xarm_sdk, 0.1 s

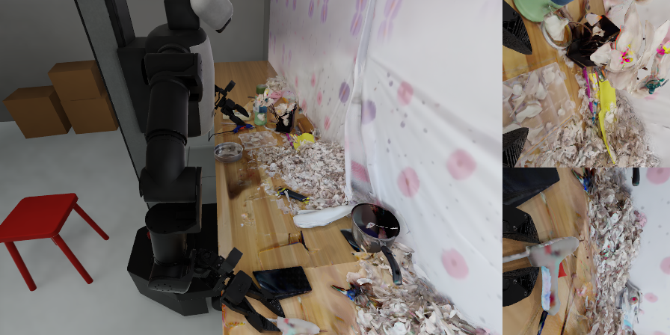R 224 -645 14, 75 -55 -36, -56 -82 9, 32. L 266 337 94, 78 -22 -58, -28 -96 -2, 92. Camera 115 -909 742, 10 79 -61, 99 -13 0
right.set_servo_cartesian([224.1, -644.6, 14.2, 166.4, -68.1, -21.9])
right.set_gripper_position(295)
left.set_servo_cartesian([266.0, 337.1, 94.4, -178.3, -54.4, -17.5])
left.set_gripper_position(850)

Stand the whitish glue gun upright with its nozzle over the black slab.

right.set_servo_cartesian([222.6, -638.4, 26.0, 171.5, -66.4, -26.5])
right.set_gripper_position(0)
